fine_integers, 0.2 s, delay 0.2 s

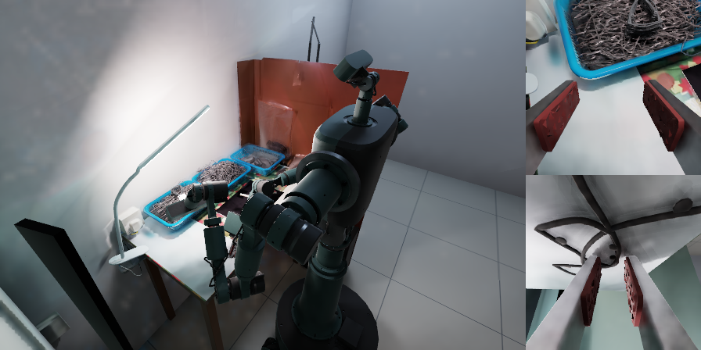R 297 242 14, -6 68 -73, -99 -10 -1, 16. L 499 283 147, 61 -19 -77, -29 -96 0, 46. Camera -176 701 826, 48 -67 -56, -81 -59 0
29736,24236,1440,-18846,16948,7340,1616,49946,28269,14662,28259,-4246,10300,4600

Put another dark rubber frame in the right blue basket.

29551,24283,1445,-18841,16920,7343,0,49962,28253,14677,28253,-4241,10302,4524
